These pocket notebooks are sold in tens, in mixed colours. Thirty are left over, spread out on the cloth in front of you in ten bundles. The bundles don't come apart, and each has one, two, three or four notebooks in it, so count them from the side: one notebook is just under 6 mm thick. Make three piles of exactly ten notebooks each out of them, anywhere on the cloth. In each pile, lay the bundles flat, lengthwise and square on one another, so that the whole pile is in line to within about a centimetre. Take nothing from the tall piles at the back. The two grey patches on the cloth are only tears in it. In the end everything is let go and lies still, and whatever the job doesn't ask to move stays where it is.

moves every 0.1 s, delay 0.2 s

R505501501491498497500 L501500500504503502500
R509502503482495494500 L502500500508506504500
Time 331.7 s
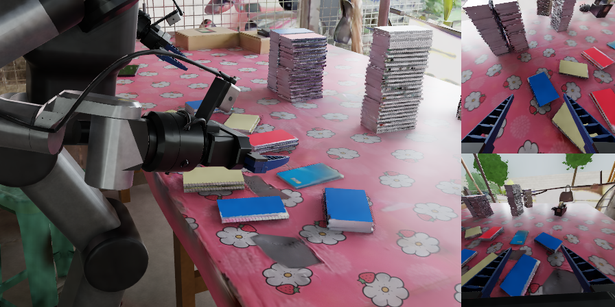C523 R516579450577526558560501420101e398544416 L468585628580560501501501400101e369557583

R514502507472490491500 L504500498514512506500
R518504509464486489500e530481452 L505501498519516508500
R520502511462482488500e538484452 L506501498521519510500e499479523
R518503512461480488500 L507501498522521511500e500475526
R519503510463478489500 L506502498521522511500
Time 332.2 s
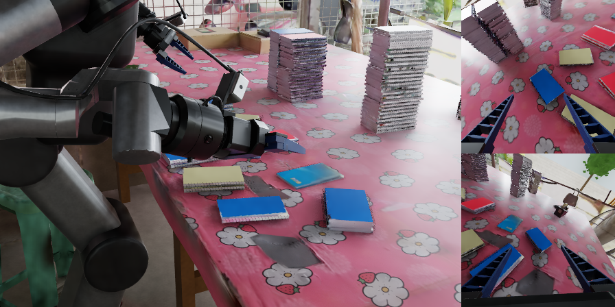C523 R523582450574543552568458439101e407540404 L470585628574567502481523405101e370553588

R520501510464477490500 L506503497520523511500
R521500507464475490500 L507503498520524511500
R521499509465473490500 L507503498519525511500
R519502508466471492500 L507503498518525511500e512469525
R518504508467470494500 L506503499517525511500e513467524
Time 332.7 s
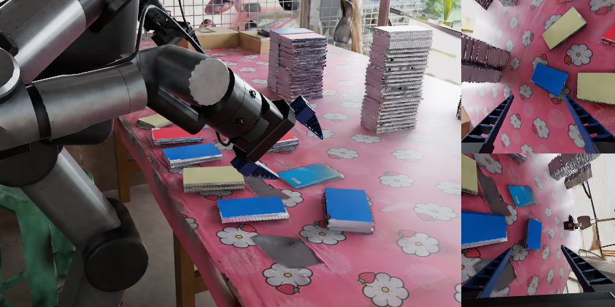C523 R532585454562565543568427512101e431539390 L472586627560580502439547436101e373542600

R518506507467469495500 L505505499516526511500
R517506507468467496500e570460499 L506506498515527511500
R516506506470465498500 L507506498513527511500
R517505506472465499500 L507506499513527511500e525475516
R518505505474464500500 L507507499512527511500e526476514
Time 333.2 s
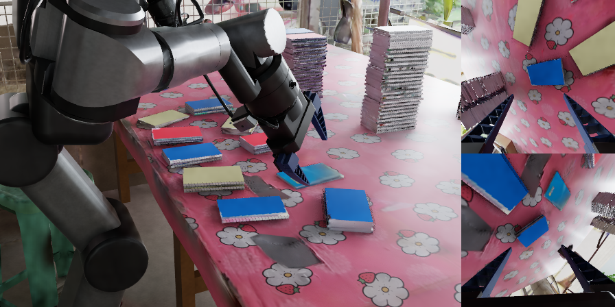C523 R540588457547583530533452582101e466524384 L475589626544590502411544489101e382529611

R519505504475463500500 L507508499511528511500
R519505506477463502500 L508509499509528511500
R517506511479462504500 L508509499508529510500
R518507512482462505500 L509511498507528510500e529497505
R516509511484461507500 L509513498506528510500e530497504
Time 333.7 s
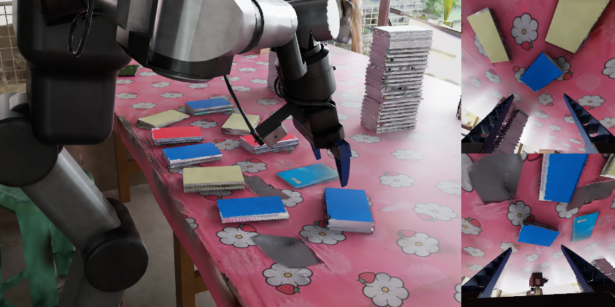C523 R547593457528595513467497594101e490516394 L479593626527596502413523544101e395523616

R514512510485461509500e532506538 L508514499505528510500
R514513510486461510500e531501541 L509515498504526509500
R514513507488463510500 L509514497502521507500
R513513508491467511500 L508512498501517506500e522497500
R508511506494477509500 L505510499501512505500e517491501
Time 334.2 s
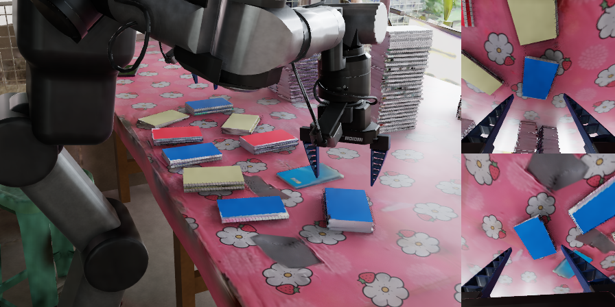C523 R554600460509600498411509545101e505523412 L483600625511599502444504583101e409525617

R506508505496484506500 L502506501501509504500
R503504502497492503500 L501503500501505501500
hold
hold
hold
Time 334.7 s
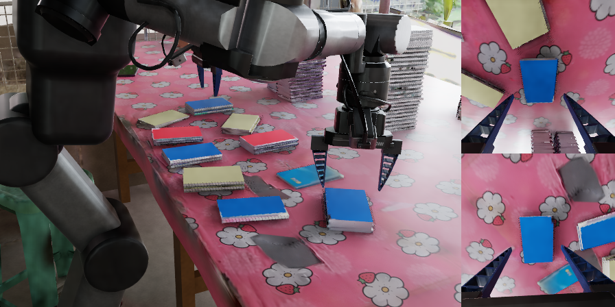C523 R558604462499600490401500513101e512524425 L485604625505600502459500591101e416524617

hold
R499508500 L499508501
R499516500 L499516501500499501500
R499524499 L499524499
R498526499e501501503 L500526498e505504498
R498523499e502498503 L499523498e504501499
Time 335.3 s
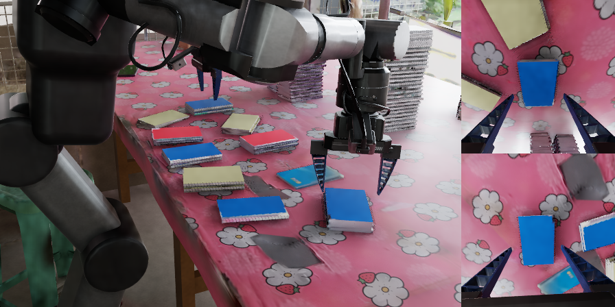C523 R558608463499600490401500513101e512525426 L484608625505600503458499591101e416525616

R501517497 L499517500
R501512499 L501511500
R500509499 L500509499
R500506498500500500463 L500505499500500500463
R500504499500500500463e502492500 L500503499500500500463
